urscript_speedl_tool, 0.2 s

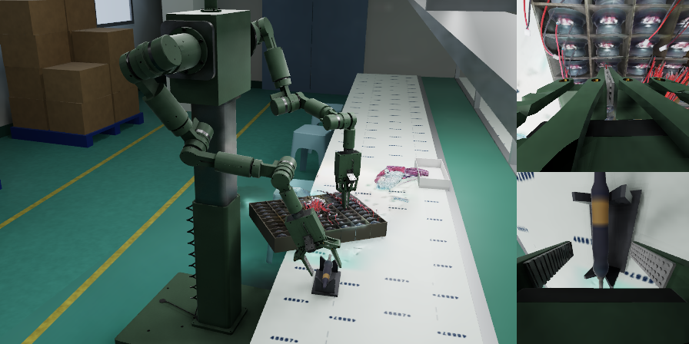R 215 854 1435, 44 90 3, -88 42 20, 85. L 342 823 1886, 0 100 0, -95 0 -32, 1. Base. Camera 898, 0 34 94, 100 0 0

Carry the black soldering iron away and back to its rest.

speedl(in_tool([0.000, -0.001, 0.001, 0.00, 0.00, 0.00]), a=5) # right
rq_move(120) # right
speedl(in_tool([0.000, 0.000, 0.000, 0.00, 0.00, 0.00]), a=5) # left
rq_move(255) # left
set_base([0.000, 0.000, 0.00])
